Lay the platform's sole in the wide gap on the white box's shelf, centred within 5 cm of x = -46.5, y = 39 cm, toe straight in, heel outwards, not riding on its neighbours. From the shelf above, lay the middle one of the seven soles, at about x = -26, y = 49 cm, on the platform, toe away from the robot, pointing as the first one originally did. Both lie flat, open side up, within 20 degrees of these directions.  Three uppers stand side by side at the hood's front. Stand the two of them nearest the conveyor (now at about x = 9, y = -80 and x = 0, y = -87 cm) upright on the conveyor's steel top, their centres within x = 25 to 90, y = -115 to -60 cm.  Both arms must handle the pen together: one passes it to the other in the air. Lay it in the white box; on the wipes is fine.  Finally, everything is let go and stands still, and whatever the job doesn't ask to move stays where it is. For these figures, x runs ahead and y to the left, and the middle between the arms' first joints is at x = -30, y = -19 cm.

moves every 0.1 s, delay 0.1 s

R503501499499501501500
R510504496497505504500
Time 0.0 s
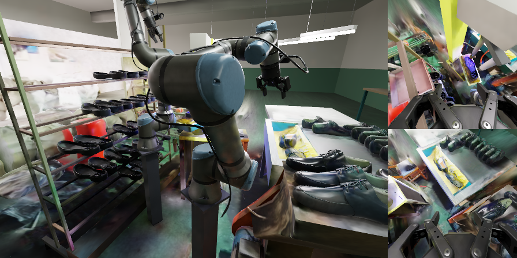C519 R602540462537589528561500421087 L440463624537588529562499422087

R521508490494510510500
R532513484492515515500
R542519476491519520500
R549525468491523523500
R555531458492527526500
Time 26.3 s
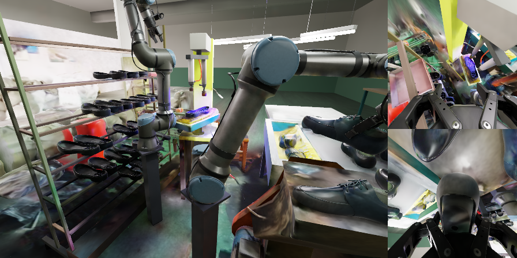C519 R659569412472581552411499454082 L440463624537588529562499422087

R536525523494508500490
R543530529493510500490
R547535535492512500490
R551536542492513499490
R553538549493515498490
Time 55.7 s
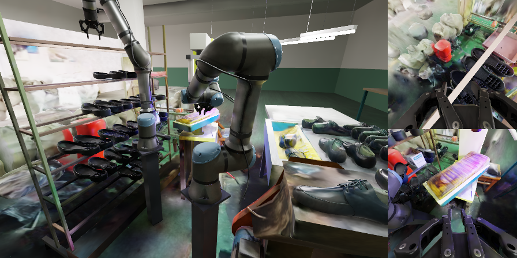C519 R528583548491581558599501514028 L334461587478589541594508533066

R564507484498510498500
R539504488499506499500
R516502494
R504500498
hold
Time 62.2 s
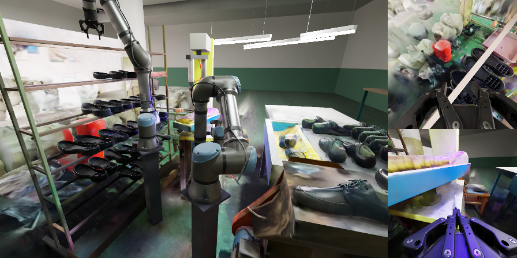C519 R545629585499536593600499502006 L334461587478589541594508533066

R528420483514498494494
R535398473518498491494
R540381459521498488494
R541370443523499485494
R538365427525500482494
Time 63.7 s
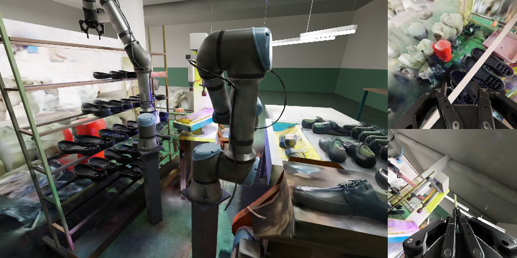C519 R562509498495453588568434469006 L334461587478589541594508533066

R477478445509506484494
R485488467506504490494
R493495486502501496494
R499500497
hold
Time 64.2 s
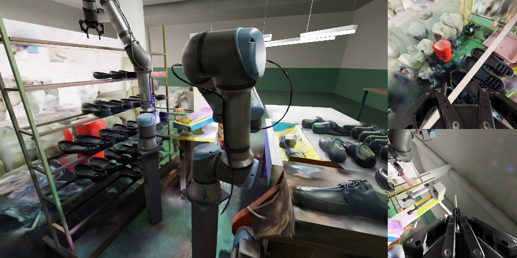C519 R556503483491447584556427460006 L334461587478589541594508533066

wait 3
L502500502499501500500
L506501508498504501500
L514502516496508502500
L521503525495512503500
L529503531493516504500
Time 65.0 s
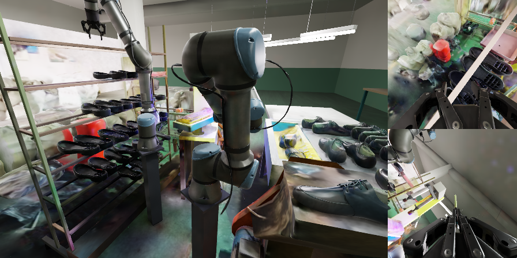C519 R556503483492447584556427460006 L338461592480590539596511524066

L536504536492520505500
L543504539491523506500
L550503541491525508500
L555502540491527509500
L561502538491528511500
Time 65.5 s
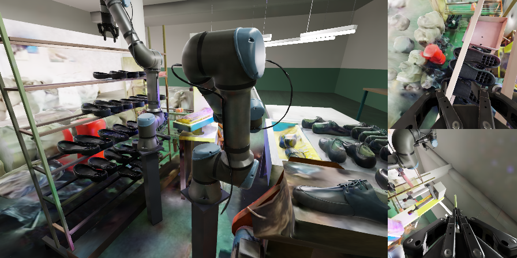C519 R556503483492447584556427460006 L358463610483593533597522487066

L564501535491529512500
L568501532492530513500
L568499527493530513500
L569498521494530513500
L568496516496529514500
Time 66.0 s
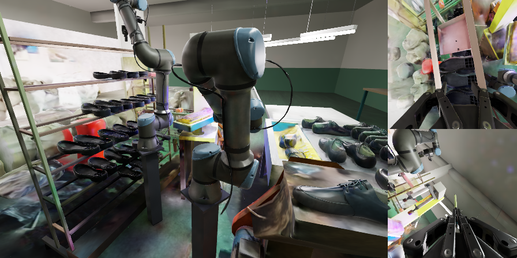C519 R556503483492447584556427460006 L388463624479593530574535442066

L567496511497528514500
L564496507499526513500
L560495503499524512500
L554495500501522511500
L548494497501520510500
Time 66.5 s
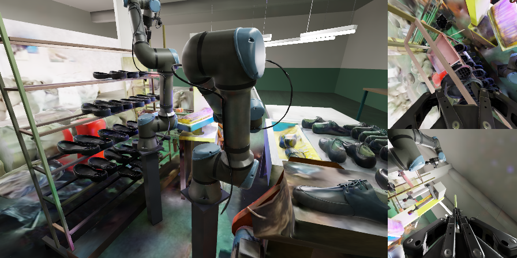C519 R556503483492447584556427460006 L417461627474589537536545418066

L540495496501517509500
L533495495501514507500
L524497496501510505500
L514498497501506503500
L506499499
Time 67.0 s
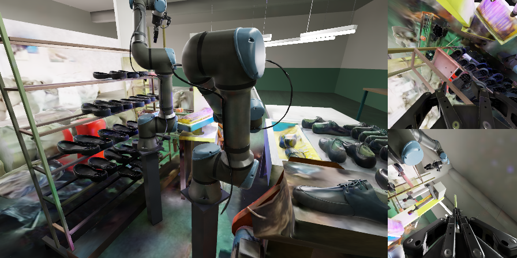C519 R556503483492447584556427460006 L431459626474586544514549414066

hold
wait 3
L499504501499501501500
L497517504495502503500
L493535507488504506500
L490553509482507509500
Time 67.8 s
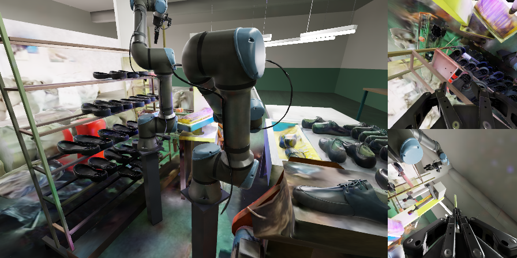C519 R556503483492447584556427460006 L430464627472587540510544411066

L488569509476510512500
L487583507472513514500
L486592502467516516500
L486599496464519517500
L486600488462521517500
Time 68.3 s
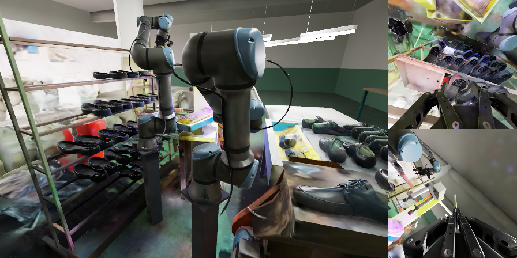C519 R556503483492447584556427460006 L424501629456590506485499401066

L486601481460523517500
L486597474459524517500
L486592469459525517500
L486584466461524515500
L486575465462523514500
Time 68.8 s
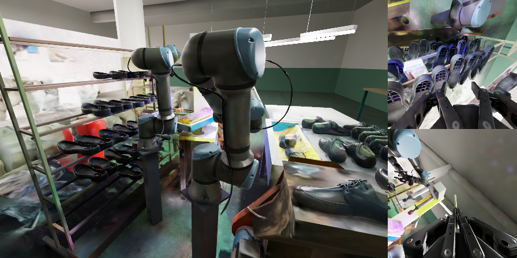C519 R556503483492447584556427460006 L417545617431568475461436434066

L487564466465521512500
L488553468469519510500
L490542472475516508500
L492531478481512506500
L495518486488508504500
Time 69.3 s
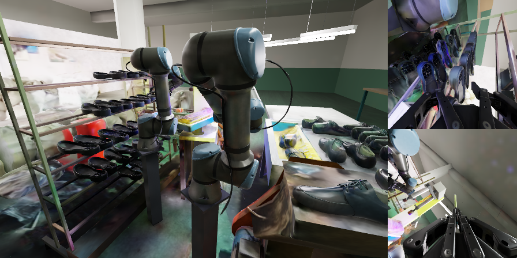C519 R556503483492447584556427460006 L412568603414543472461410482066

L497508494495503501500
L499502499
hold
hold
hold
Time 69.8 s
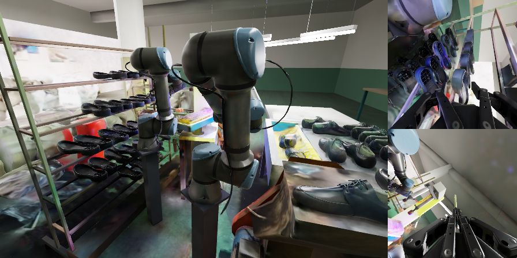C519 R556503483492447584556427460006 L412570602413541472461409487066

L498501498499499502500
L493503495498498506500
L486505491496497512500
L480506489495496516500
L476506489494497519500
L476506491494499519500
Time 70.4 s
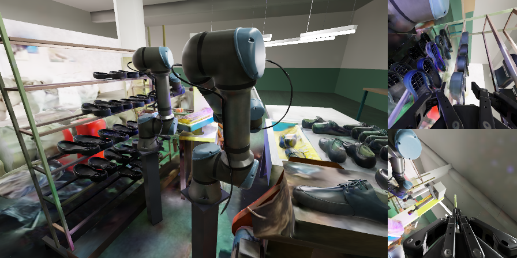C519 R556503483492447584556427460006 L405572598409523466479403492066

L478506494494502517500
L481506497495504514500
L485506498496504511500
L491505499497503507500
L496502500499501503500
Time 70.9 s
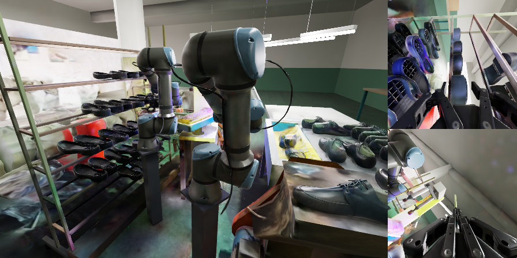C519 R556503483492447584556427460006 L397574596405500469500400500066

hold
hold
hold
hold
L500500500500500500460
L500500500500500500460
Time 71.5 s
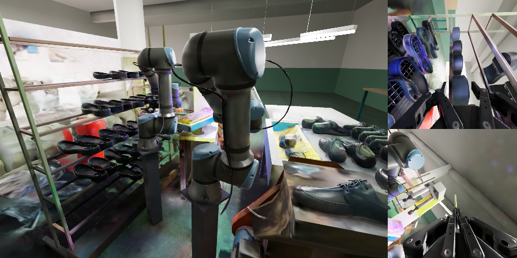C519 R556503483492447584556427460006 L397575596405500470500400500064

L500500500500500500460
L500500500500500500462
L500500500500500500476
L500500500500500500476
L500500500500500500476
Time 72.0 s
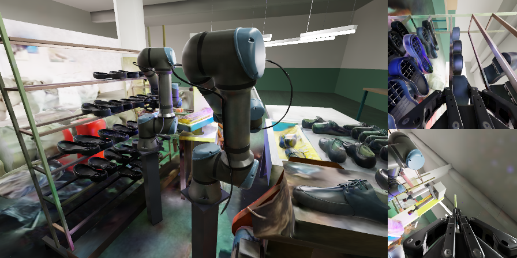C519 R556503483492447584556427460006 L397575596405500470500400500034

hold
L500484501
L501452501
L502438499
L501458498
L501488498
hold
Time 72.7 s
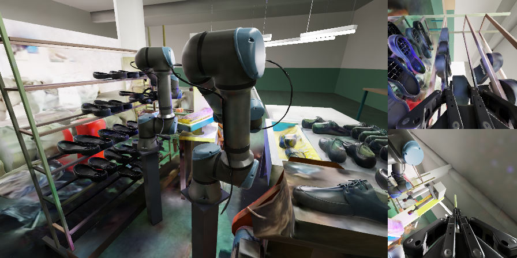C519 R556503483492447584556427460006 L397558596405500470500400500034

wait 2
L503495496501504501490
L509484488504512502490
L516473478508523504490
L518470472510529504490
L515475473510528503490
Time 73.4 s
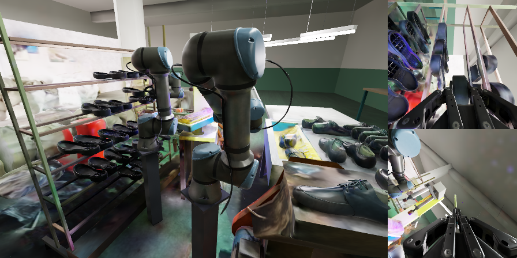C519 R556503483492447584556427460006 L402550589400497492504400492034

L509484481507520501490
L504493491504510500490
L501499497
hold
hold
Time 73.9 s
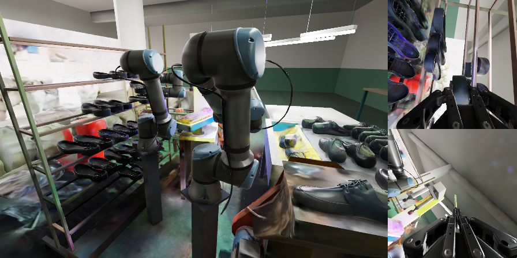C519 R556503483492447584556427460006 L404546585401496510502401484034

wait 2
L503501502499501500490
L509504507499504500490
L520509514498509500490
L532515519498514500490
L544520521497518500490
L554524520497521501490
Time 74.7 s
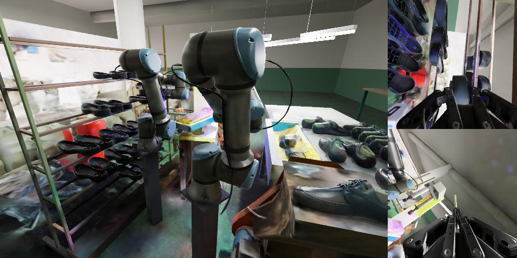C519 R556503483492447584556427460006 L415551591403497525500401487034

L563528517497524501490
L570531511497526501490
L575533503496527501490
L577534493496527502490
L576535484496528502490
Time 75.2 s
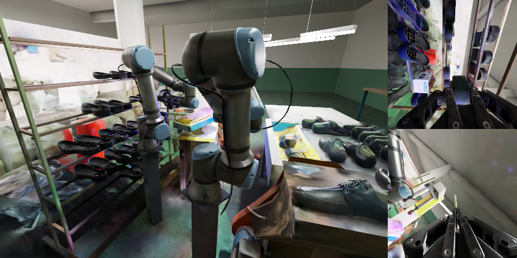C519 R556503483492447584556427460006 L446565595421498562497400493034

L571535475497527502490
L565533469497526502490
L556531466497523502490
L546527465497521502490
L536523468498517502490
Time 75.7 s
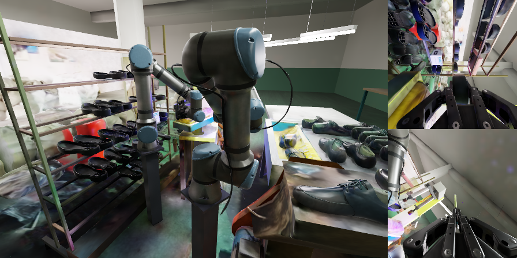C519 R556503483492447584556427460006 L475580582451500587498400499034

L526517474499513502490
L515511484499507501490
L507505493500503501490
L501501499
hold
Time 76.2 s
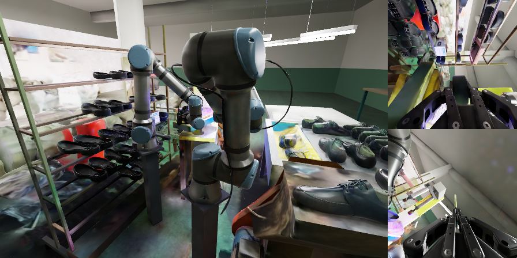C519 R556503483492447584556427460006 L482584575462499592500400500034

hold
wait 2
L502507500
L504521499
L504527499
L501519499
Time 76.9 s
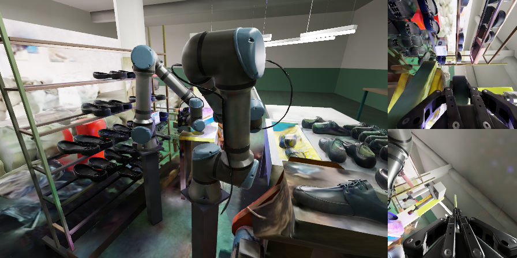C519 R556503483492447584556427460006 L483590575462499592500400499034

L500506500
hold
hold
hold
L500500500500500500514
L500499500500500500508
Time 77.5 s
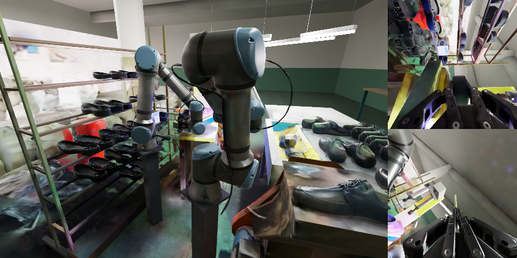C519 R556503483492447584556427460006 L483591575462499592500400499034

L500499500500500500508
L500500500
L500500500
hold
hold
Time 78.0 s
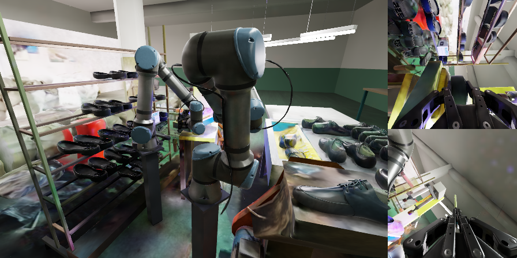C519 R556503483492447584556427460006 L483591575462499592500400499042

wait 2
L498498498
L497497496
L495497492
L494499491
L493500490
L493500491
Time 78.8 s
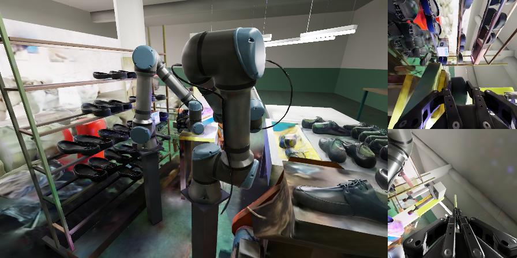C519 R556503483492447584556427460006 L481591572462499592500400499042

L495500494
L496499495
L496500495
L495500493
L496500494
